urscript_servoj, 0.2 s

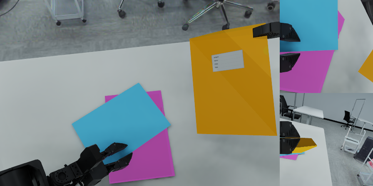R joints -97 -59 88 -44 -70 78 88, 520 -367 286, 22 90 -38, 21 -42 -88, 1. L joints 1 72 -40 -144 44 32 2, 266 51 26, 36 -67 -66, -88 -47 -1, 27. Camera 165 12 770, 39 -4 -92, -11 -99 0
servoj([-1.6988, -1.0254, 1.5350, -0.7609, -1.2265, 1.3556, 1.5282]) # right
rq_move(253) # right
servoj([0.0126, 1.2612, -0.6909, -2.5143, 0.7684, 0.5620, 0.0380]) # left
rq_move(191) # left

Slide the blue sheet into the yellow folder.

servoj([-1.6852, -1.0401, 1.4990, -0.7922, -1.2990, 1.3747, 1.4295]) # right
rq_move(255) # right
rq_move(190) # left
